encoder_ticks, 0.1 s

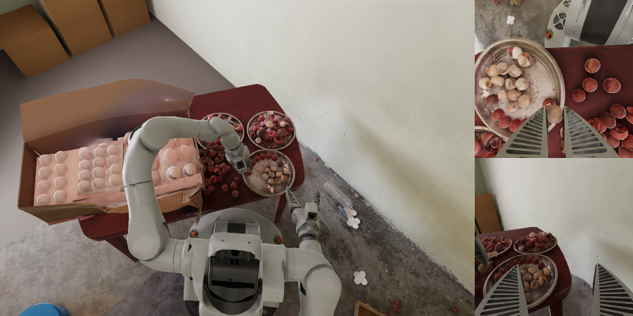R joints -142 5 9 -166 5 -24 6, 360 -268 202, 94 -2 -35, -3 -100 0, 119. L joints -45 18 138 -94 -18 -10 -38, 504 -17 97, 9 -23 -97, -33 91 -24, 26. Camera -152 -1 1328, 50 1 -87, 7 -100 2
430,2104,2147,162,2105,1778,2117,119,1538,2254,3613,977,1838,1934,1621,26

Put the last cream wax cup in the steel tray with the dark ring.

430,2104,2147,162,2105,1778,2117,119,1631,2126,3561,1040,1802,2017,1616,22
